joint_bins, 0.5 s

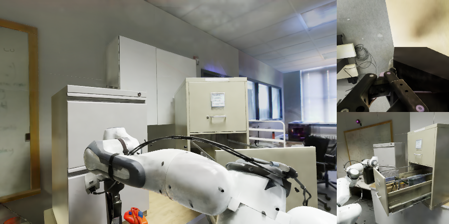R joints 57 57 -68 -55 51 88 105, 682 321 164, 2 1 -100, 99 -13 2, 53. Camera 43 514 555, 81 -58 2, -58 -81 -3

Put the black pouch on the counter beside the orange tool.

117 143 139 139 135 133 129 38
